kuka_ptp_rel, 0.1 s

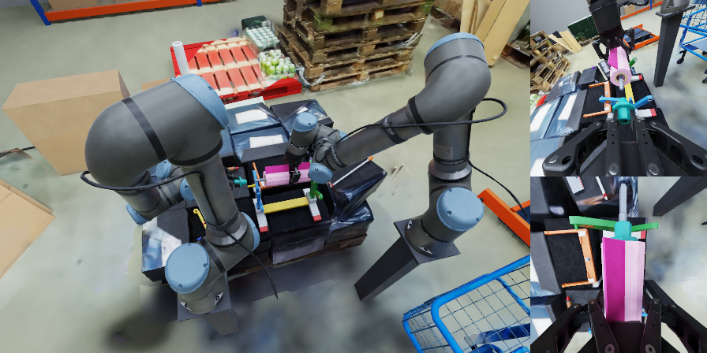R joints -32 -116 -118 -30 94 -212, 389 3 243, 0 11 -99, -100 0 0, 69. L joints -62 -101 -147 -39 44 133, 387 233 274, 13 -75 -65, -97 5 -25, 25. Camera -264 245 1146, 59 -12 -79, -22 -98 -1

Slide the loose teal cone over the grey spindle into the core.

R: PTP_REL {A1 -0.03, A2 -0.46, A3 -0.05, A4 0.50, A5 0.01, A6 -0.02}
R: GRIP(68.9)
L: GRIP(0.0)
